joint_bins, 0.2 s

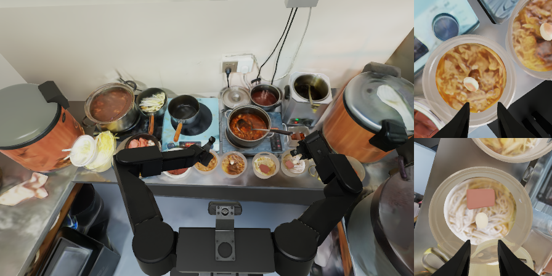R joints -62 45 70 -55 58 70 -51, 497 -419 140, 0 17 -98, 92 38 6, 28. L joints 71 -28 -103 93 86 30 -45, 471 68 149, 26 -24 -94, -60 -80 3, 28. Camera -86 38 1331, 50 2 -87, 2 -100 -1

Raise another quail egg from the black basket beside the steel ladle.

128 128 128 128 128 128 128 73 144 105 115 116 113 55 124 89
